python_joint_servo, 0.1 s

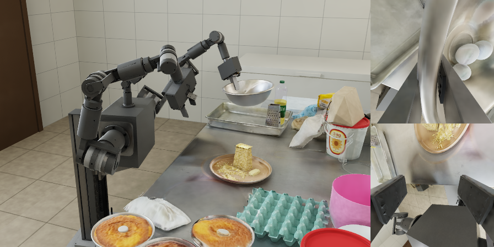R joints 75 91 95 56 27 94 30, 384 -126 308, 17 48 -86, -29 -81 -51, 63. L joints -60 48 35 -50 -134 99 -49, 543 484 248, 38 -32 -87, 54 -68 49, 8. Torso joints 377. Base. Head 0 44. Camera 662 -1645 806, -18 92 -34, 98 19 0
right.servo_j([1.301, 1.583, 1.660, 0.985, 0.470, 1.634, 0.522])
right.gripper.move(0.063)
left.servo_j([-1.042, 0.834, 0.603, -0.876, -2.340, 1.726, -0.863])
left.gripper.move(0.008)
torso.move(0.377)
base.move(0.000, 0.000, 0.000)
head.move(0.000, 0.769)

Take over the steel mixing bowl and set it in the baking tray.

right.gripper.move(0.064)
left.servo_j([-1.062, 0.696, 0.763, -0.757, -2.289, 1.780, -0.704])
left.gripper.move(0.000)
head.move(0.000, 0.766)
